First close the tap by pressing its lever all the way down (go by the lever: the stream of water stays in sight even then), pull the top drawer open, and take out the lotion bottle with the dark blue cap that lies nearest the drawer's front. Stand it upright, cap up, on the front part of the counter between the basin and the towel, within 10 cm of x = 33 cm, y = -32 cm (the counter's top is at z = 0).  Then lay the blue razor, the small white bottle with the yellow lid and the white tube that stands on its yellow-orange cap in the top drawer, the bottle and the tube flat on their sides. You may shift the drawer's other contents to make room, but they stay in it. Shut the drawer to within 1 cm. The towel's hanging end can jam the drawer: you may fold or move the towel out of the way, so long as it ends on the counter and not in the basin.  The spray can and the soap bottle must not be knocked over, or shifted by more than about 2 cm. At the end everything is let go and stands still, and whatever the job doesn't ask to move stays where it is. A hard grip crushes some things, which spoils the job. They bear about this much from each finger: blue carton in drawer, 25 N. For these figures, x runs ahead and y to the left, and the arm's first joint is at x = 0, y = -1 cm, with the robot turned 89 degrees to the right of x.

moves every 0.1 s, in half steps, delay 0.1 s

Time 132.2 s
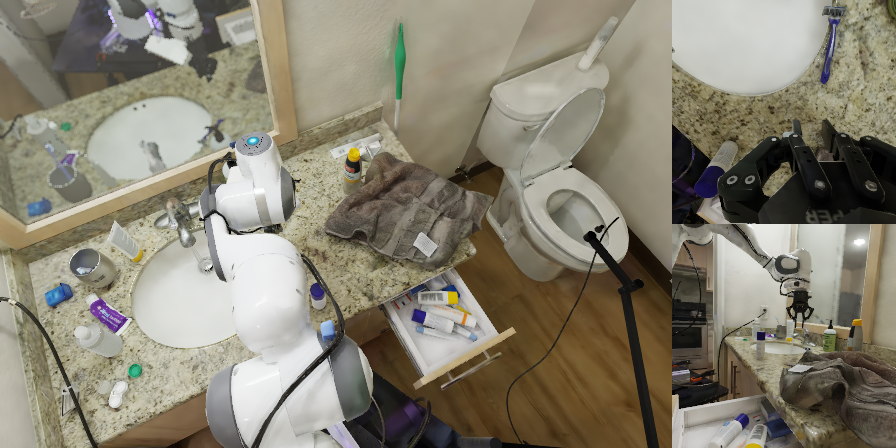C563 R463755379504600501512499599030e485654266

R428520537492504485500
R441516530492504485500
R438518532494504485500
R434518535494504485500
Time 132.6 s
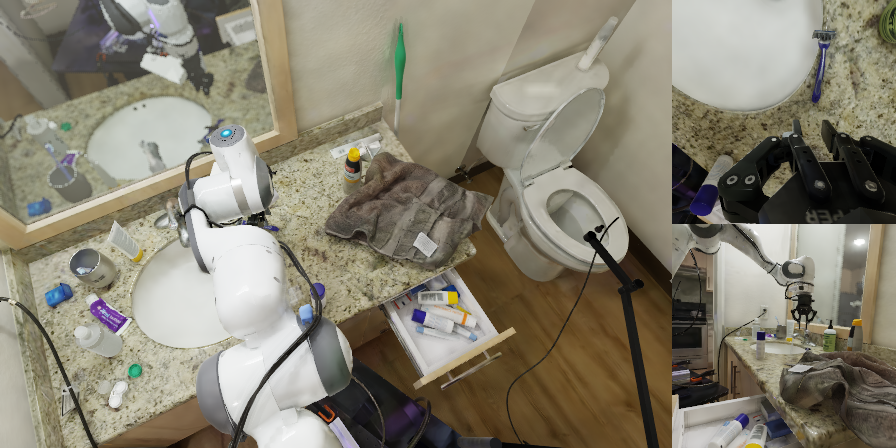C563 R454758384508600500513499599030e480661272

R432516537494504485500
R438516532494504485500
R449522527496504486500
R462524521496504486500
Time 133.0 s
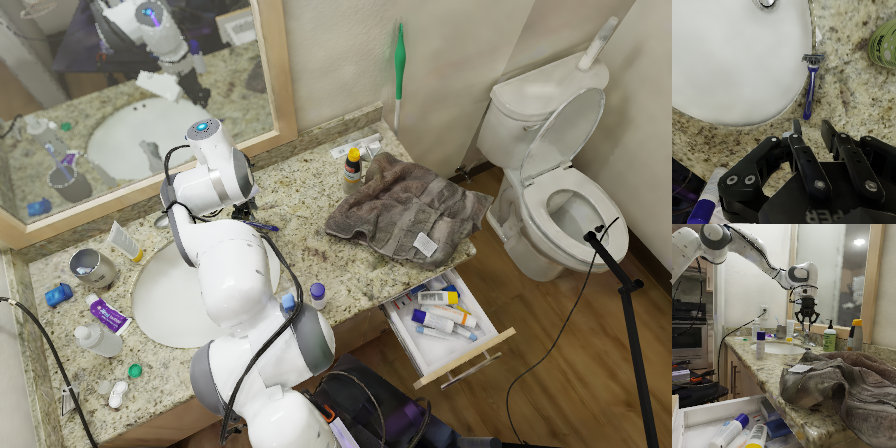C563 R443761390513599499514499599030e474670279

R472524516497504488500
R477520509495502489500
R480516504495502491500
R482510502497502490500
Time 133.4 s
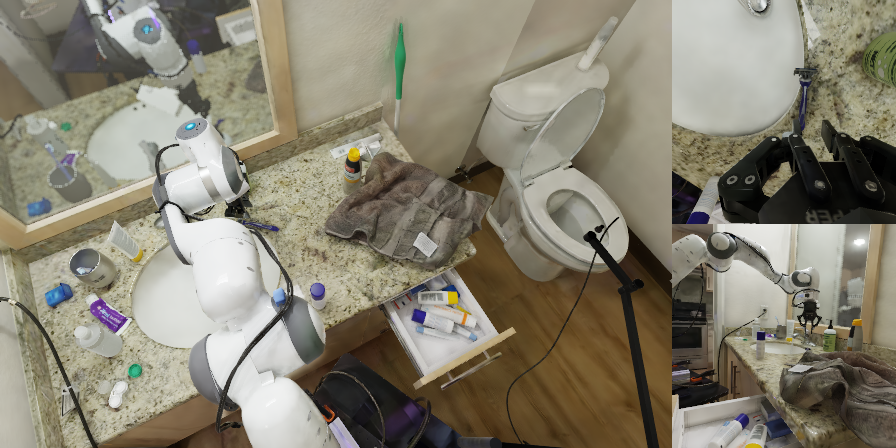C563 R440765393516599499514499599030e471677283

R484508500497502490500
R483508496497504490500
R483508496497504492500
R485506494495502493500
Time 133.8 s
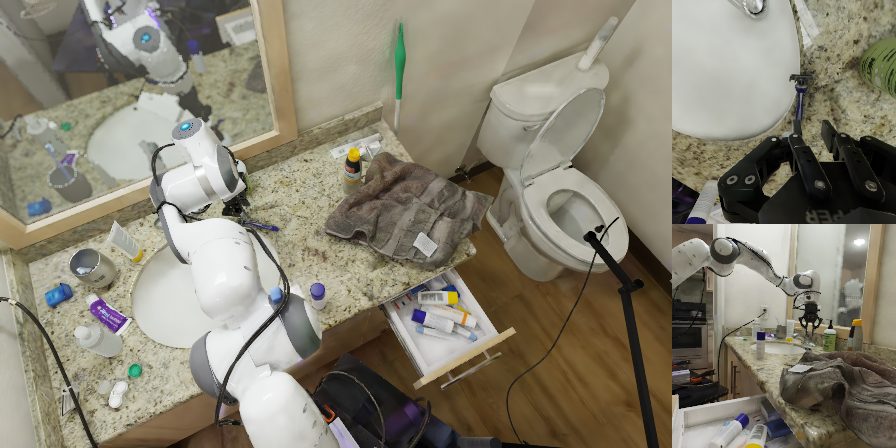C563 R438767395518598499514499599030e469681285

R489502491495502493500
R493498489495502495500
R494496487497502494500
R498496486497502494500
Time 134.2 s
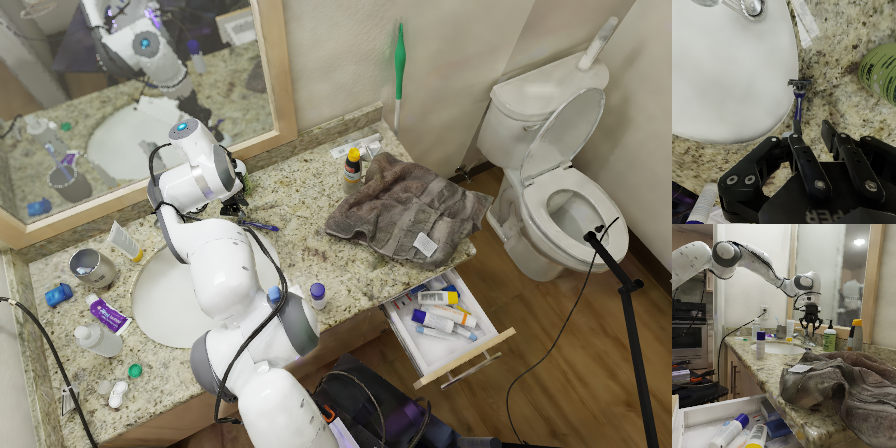C563 R437768396518598499514499599030e469684287

R498494484495502495500
R496496486498502496500
R495498491
R497500494
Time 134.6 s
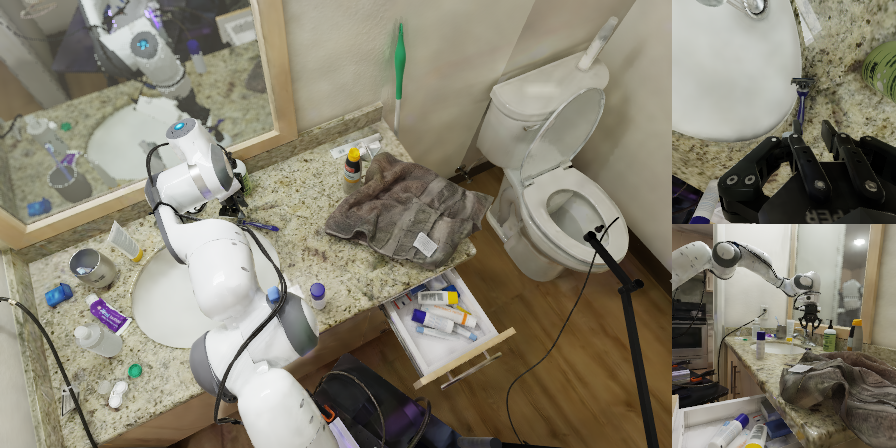C563 R437767395520598497515500599030e468684286

hold
hold
hold
hold
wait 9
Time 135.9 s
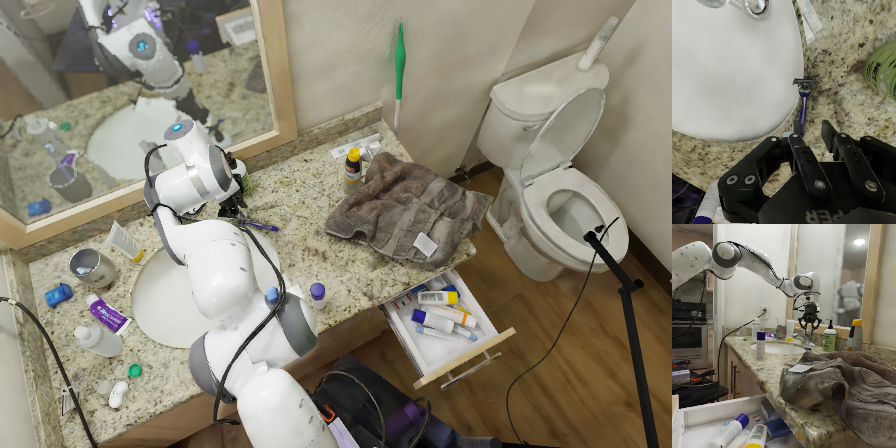C563 R436768394521598497515500599030e468684286

hold
R502528500500502500500
R506554499
R504554501
R504562503
R502560504
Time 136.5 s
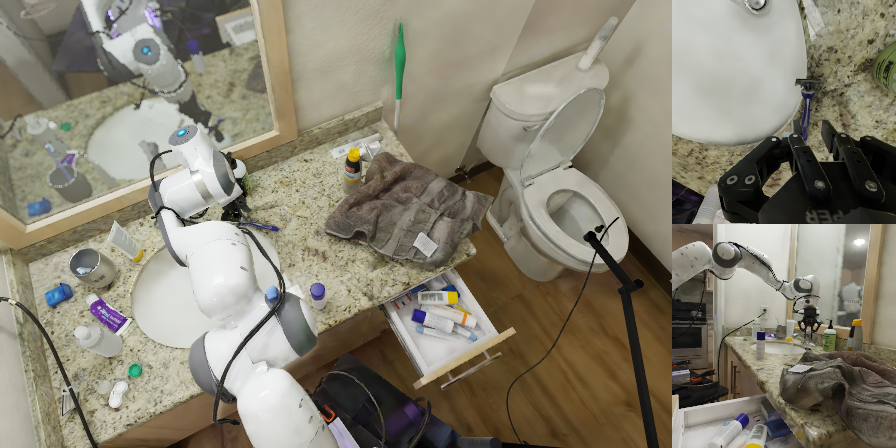C563 R438774393521598496516501599030e468684287

R501552506
R501548506
R501540506
R499536506
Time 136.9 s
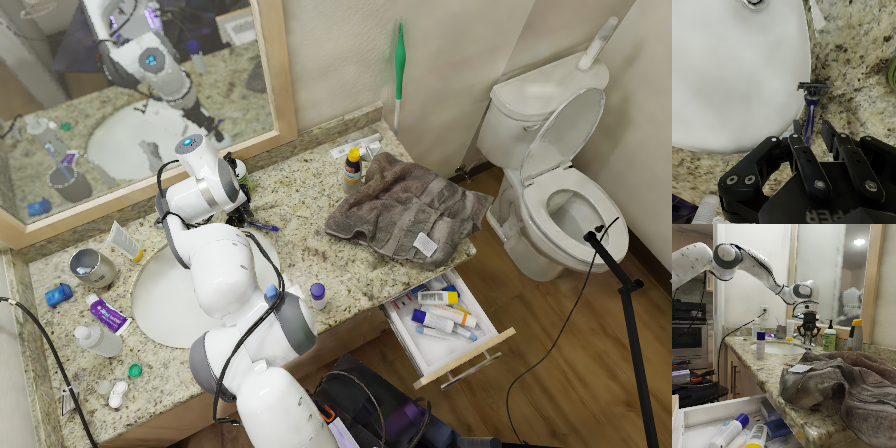C563 R439781393522598496516501599030e468685287

R497528506
R497526506
R497526508
R497528508
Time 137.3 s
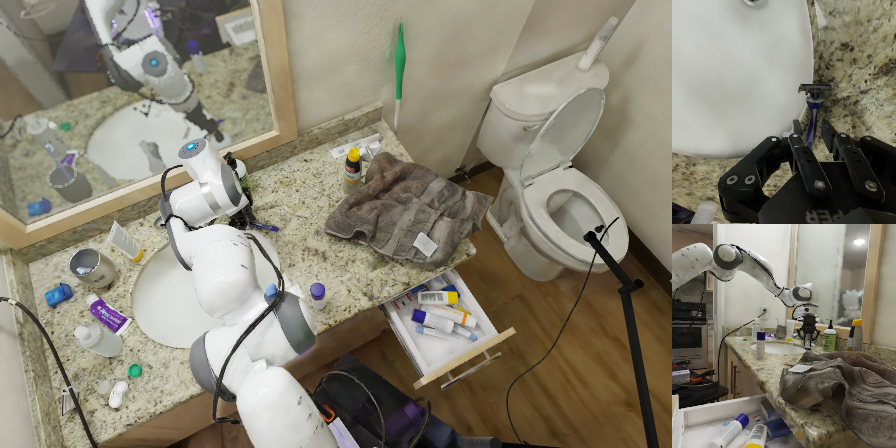C563 R440784393522598496516500599030e467686287

R497528508
R495524507
R493518507
R493514507
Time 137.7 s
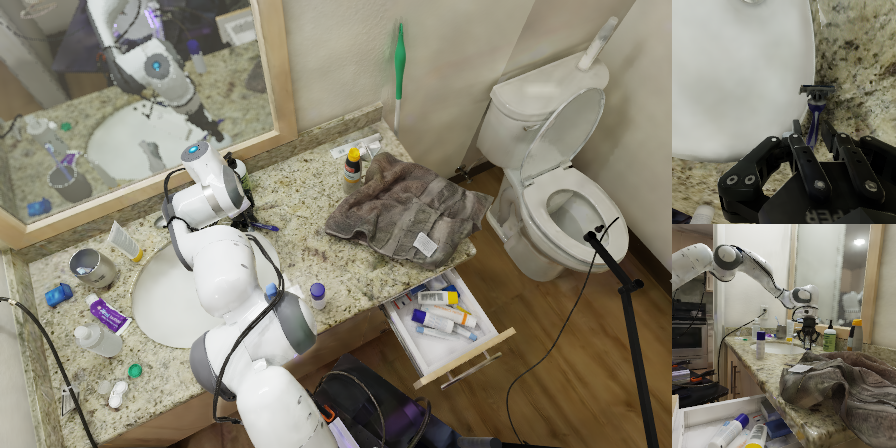C563 R441786393522598496516500599030e467686287

R491510509
R491510509
R491510509
R493510507
R493506505
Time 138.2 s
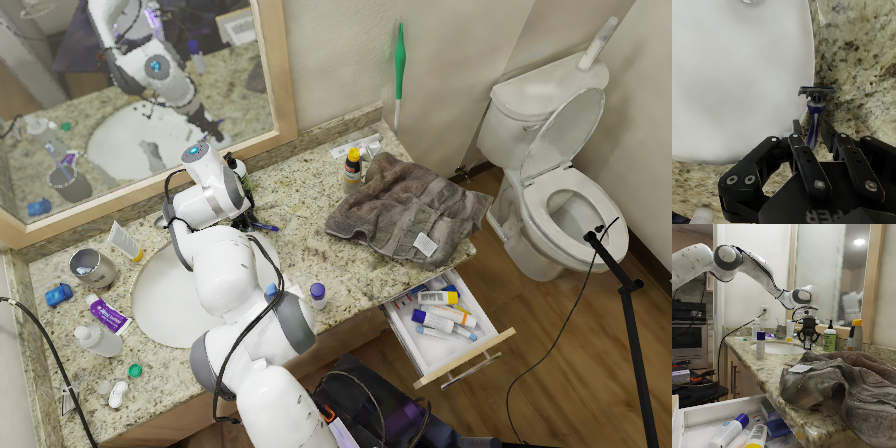C563 R441787393522598497516500599030e467687288

R495504505
R495500505
R497498504
R497498504
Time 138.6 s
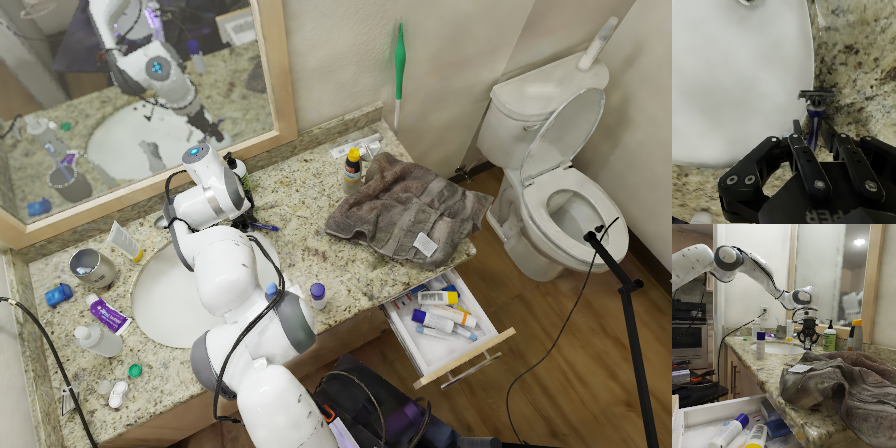C563 R440788393521598497516500599030e467687288

hold
hold
hold
R500500496
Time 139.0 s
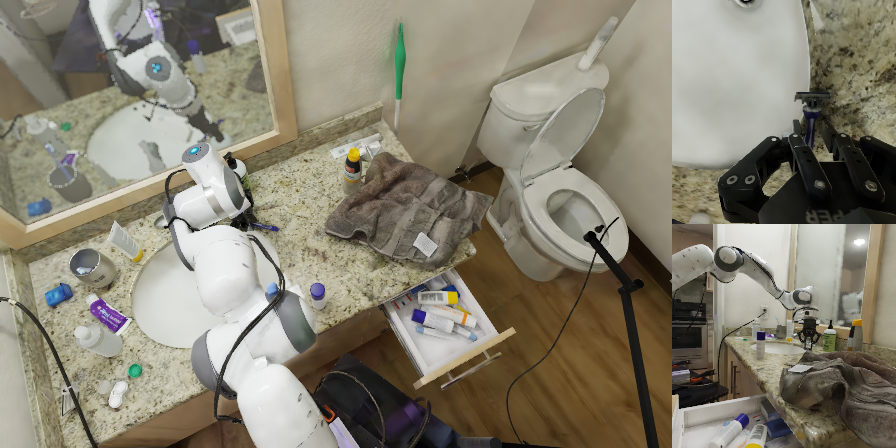C563 R440787394521598498516499599030e467688288

R501500496
R501498496
R501498496
R501498496
R501498496
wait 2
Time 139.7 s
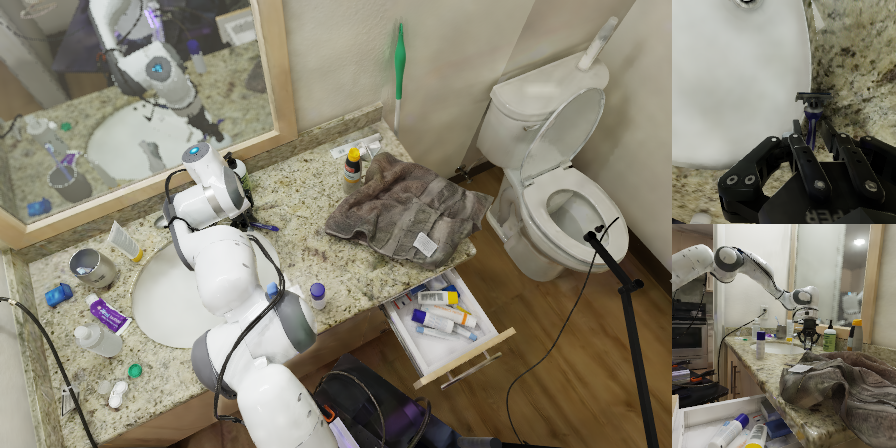C563 R440788394521598497516500599030e467688288

R500498498498502500470
R500498498498502500470
R500498500500500500474
R500500502500500500484
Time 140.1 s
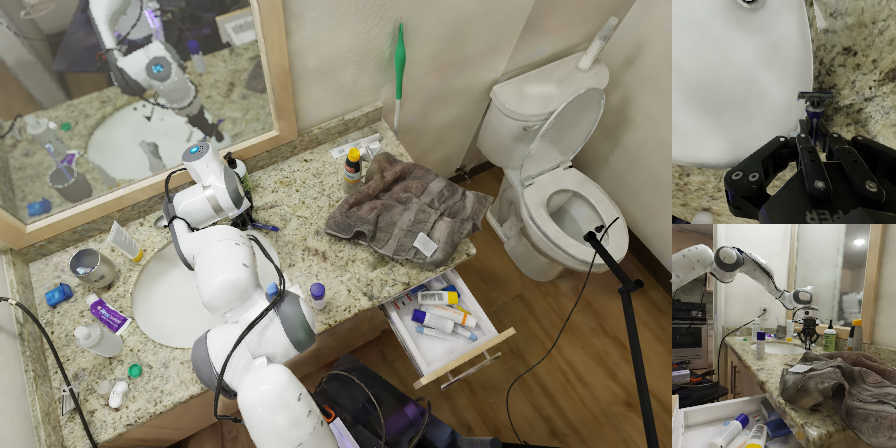C563 R440787393520598496516501599010e467688288

R500502502500500500490
R500502502500500500490
R500502502500500500490
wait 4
R496472500
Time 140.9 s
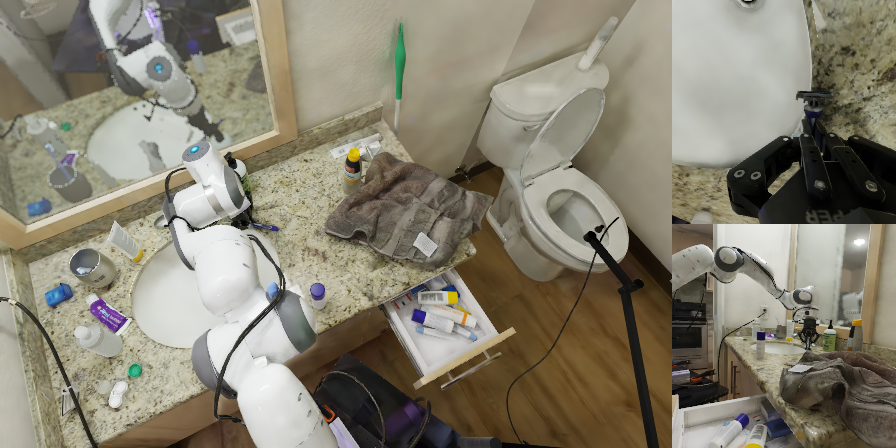C563 R440787394520598496517500599010e468688288

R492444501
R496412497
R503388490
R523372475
